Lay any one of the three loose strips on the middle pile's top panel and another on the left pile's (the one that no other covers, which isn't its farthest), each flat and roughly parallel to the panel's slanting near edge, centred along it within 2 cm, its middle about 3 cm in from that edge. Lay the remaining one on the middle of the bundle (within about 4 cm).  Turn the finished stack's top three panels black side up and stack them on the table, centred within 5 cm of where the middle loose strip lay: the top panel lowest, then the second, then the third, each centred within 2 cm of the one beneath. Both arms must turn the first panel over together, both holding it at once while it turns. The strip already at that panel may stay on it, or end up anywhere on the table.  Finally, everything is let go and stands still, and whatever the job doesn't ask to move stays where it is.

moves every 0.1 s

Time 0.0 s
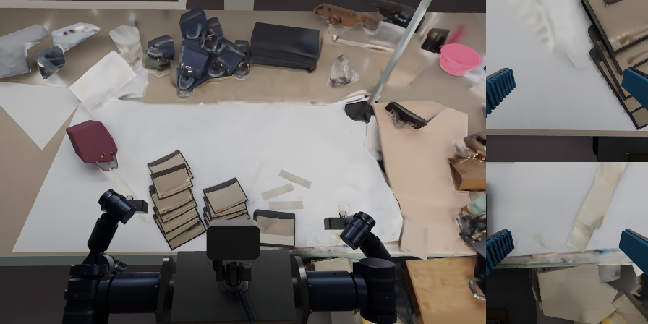C557 R614802366502596529600498499091e643780314 L393804381497596526600503501092e375782322

R495503509501500500494
R490507517502500501494
R482512530505499501484e502496504
R475516540506499501485e498497508
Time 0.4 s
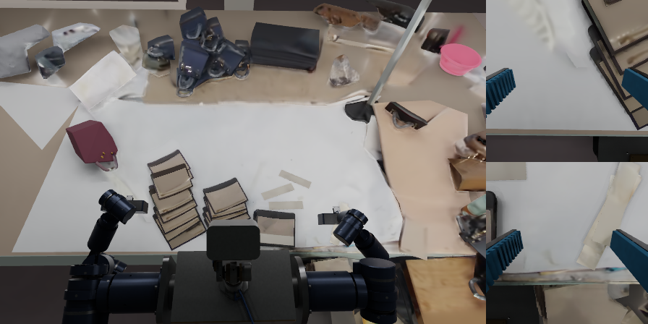C557 R608805376501594535600498501074e642780316 L393804381497596527600503501092e375782322

R472518546507499501480
R472518548507499501484
R471519549508498501478
R471519549508498501481
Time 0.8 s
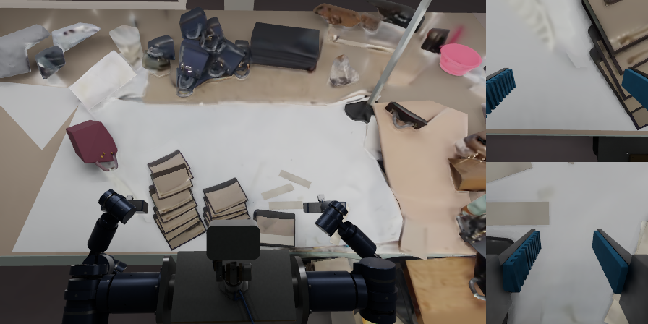C557 R595813396499589545600499503042e637781320 L393804381497596527600503501092e375782322

R476523540506499501485
R480527533505500501489
R488530519
R494531509
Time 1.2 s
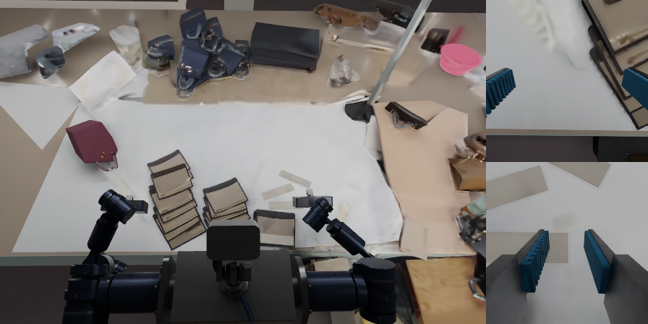C557 R588824408498586550600500505030e632782321 L393804381497596527600503501092e375782322

R498518503
R500505500
hold
hold
R499508500
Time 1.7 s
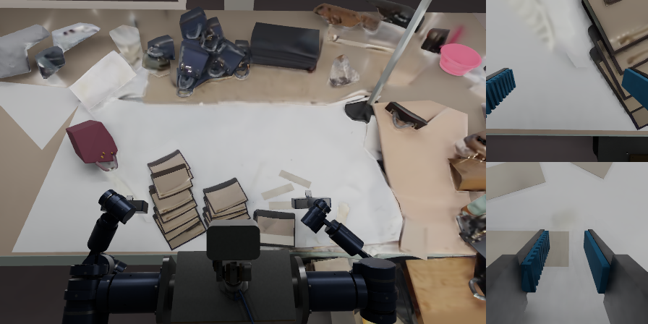C557 R587828409498586550600499505030e632783320 L393804381497596527600503501092e375782322

R499515500
R500516499
R500514499
R500508500
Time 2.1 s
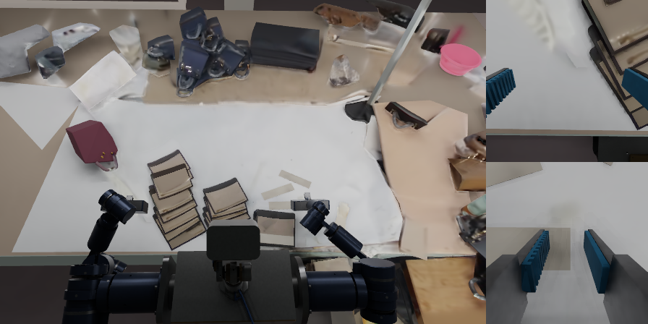C557 R587833409498586550600500505030e632784318 L393804381497596527600503501092e375782322

R500503500
hold
hold
R500502500
R500502500
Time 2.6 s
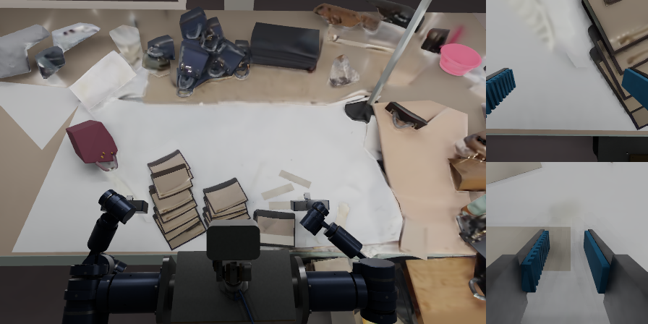C557 R587834409498586550600500504030e631784318 L393804381497596527600503501092e375782322

R500502500
R500503500
R500503500
R500503500
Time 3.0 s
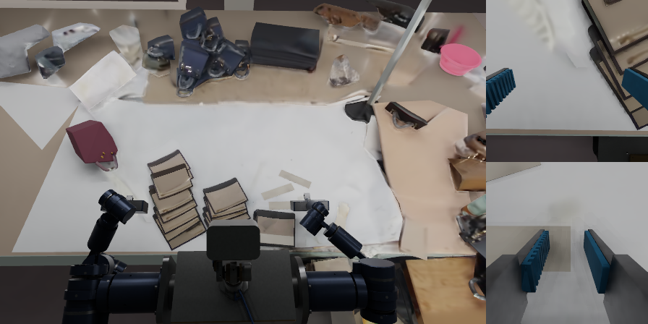C557 R587835409498586550600500504030e631784318 L393804381497596527600503501092e375782322

R500503500
R500503499
R500503500
R500503500
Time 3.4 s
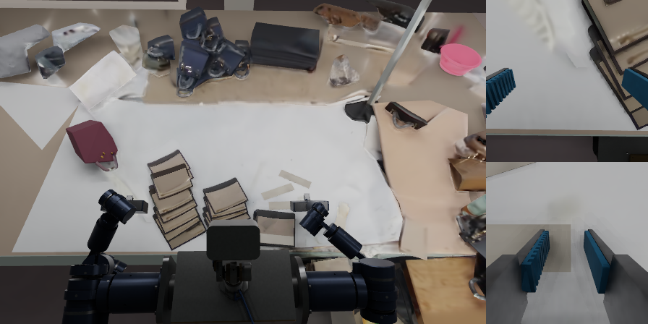C557 R587836409498586550600500504030e631784317 L393804381497596527600503501092e375782322

R500503500
R500503500
R500500500
R500500500
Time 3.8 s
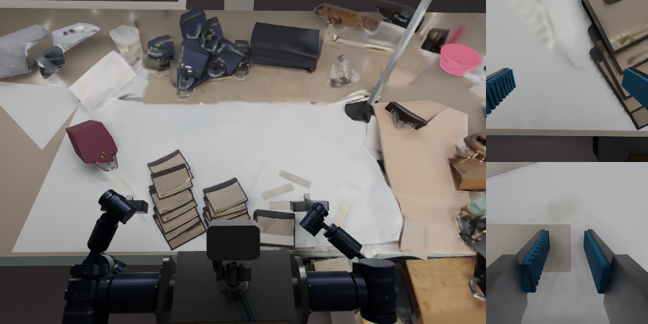C557 R587836409498586551600500504030e631784317 L393804381497596527600503501092e375782322

hold
hold
hold
R500500500500500500470
R500500500500501500470
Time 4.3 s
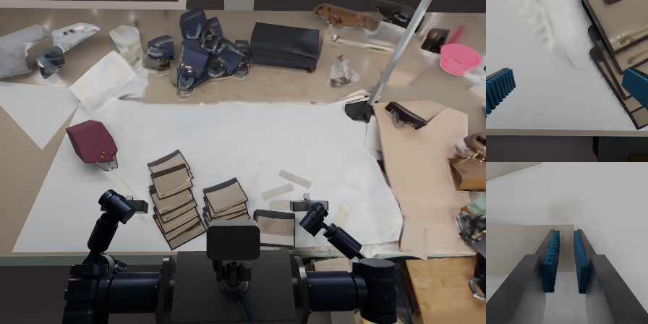C557 R587836409498586551600500504010e631784317 L393804381497596527600503501092e375782322

R501500500500501500487
R500500500500500500492
R500501500500500500492
R500500500500500500492
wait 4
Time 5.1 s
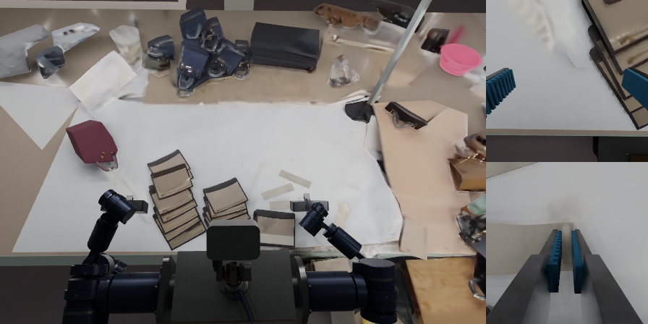C557 R587836409498586551600500504008e631784318 L393804381497596527600503501092e375782322

R502487500
R505475500
R508462500
R510452500
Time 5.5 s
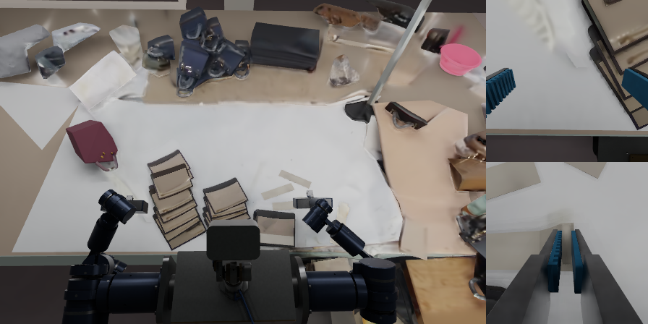C557 R590825408498587550600500504008e633782321 L393804381497596527600503501092e375782322

R510449501
R510449501
R516451502
R523454504
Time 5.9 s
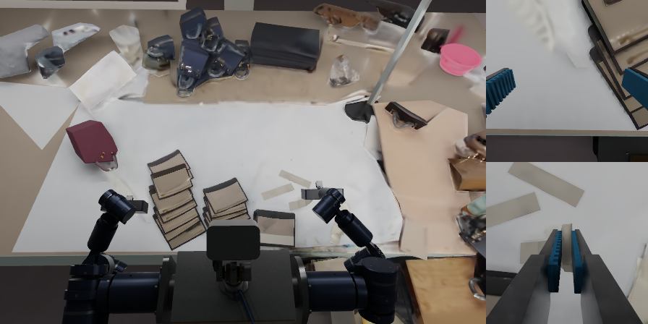C557 R595806409498587550600500504008e635777329 L393804381497596527600503501092e375782322

R525466504500514500492
R525478504500529500492
R525485503500534499492
R525489504501536500492
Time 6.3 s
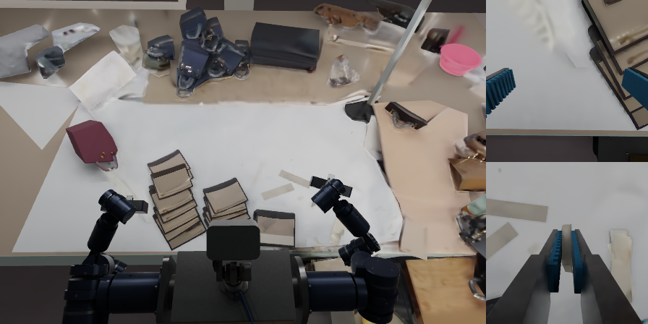C557 R608794411519587546592500461008e629772338 L393804381497596527600503501092e375782322

R528492504501537500492
R531495504500537499492
R531495505500537500492
R531496504500537500492
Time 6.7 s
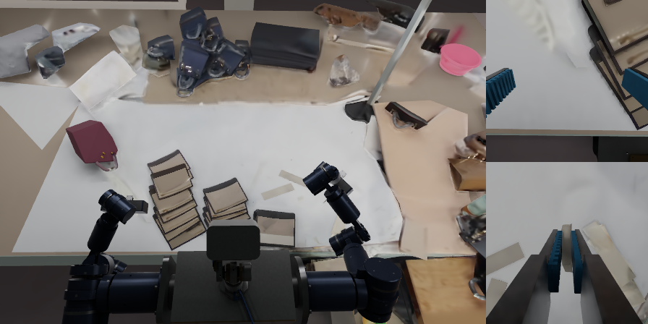C557 R621792413541587528556500417008e621766347 L393804381497596527600503501092e375782322

R531496504500536500492
R532497504500537500492
R531497504500537499492
R531497504499537499492
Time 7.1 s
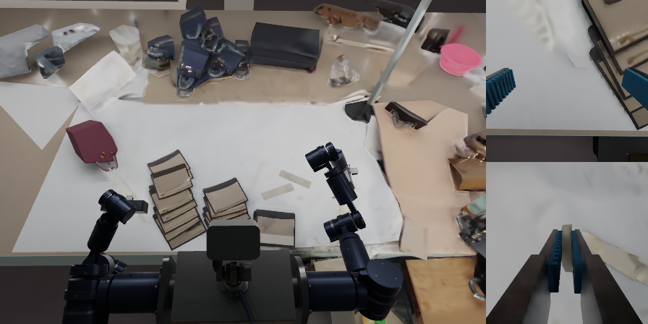C557 R635791414550586501501500400008e615756355 L393804381497596527600503501092e375782322

R525497503499529500492
R519496502500521500492
R509497502501511500492
R502499501
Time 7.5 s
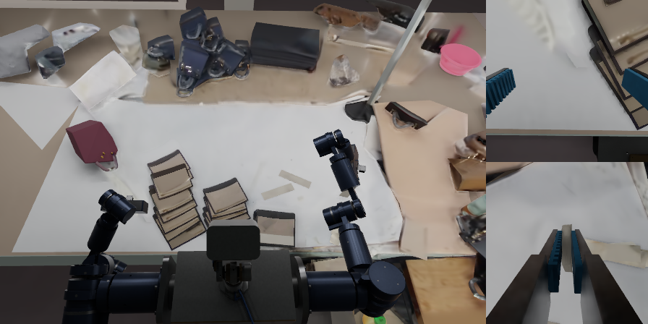C557 R642790415549586488475501403008e613745361 L393804381497596527600503501092e375782322

hold
hold
hold
hold
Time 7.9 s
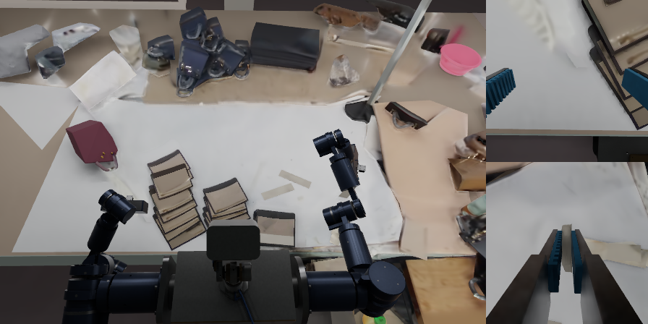C557 R642790415549586488475501403008e613745361 L393804381497596527600503501092e375782322

hold
hold
hold
hold
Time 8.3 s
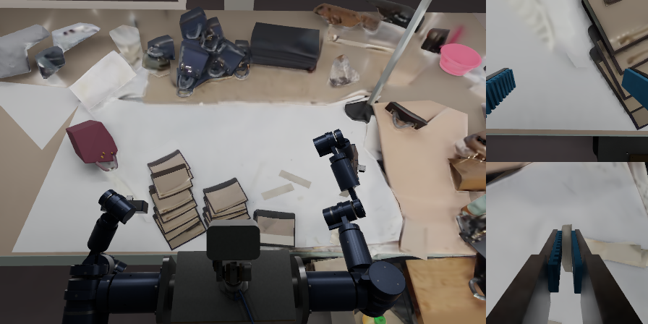C557 R642790416549586488475501403008e613745361 L393804381497596527600503501092e375782322

hold
hold
hold
hold
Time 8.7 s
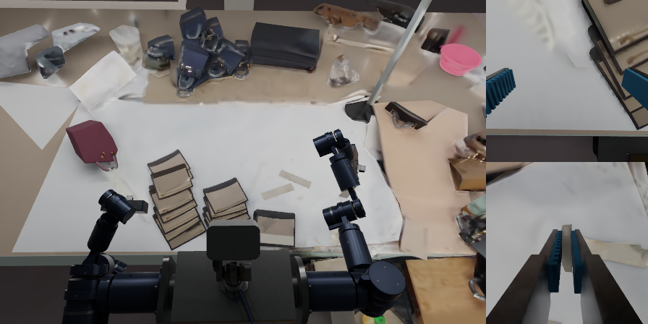C557 R642790416549586488475501403008e613745361 L393804381497596527600503501092e375782322

hold
hold
hold
hold
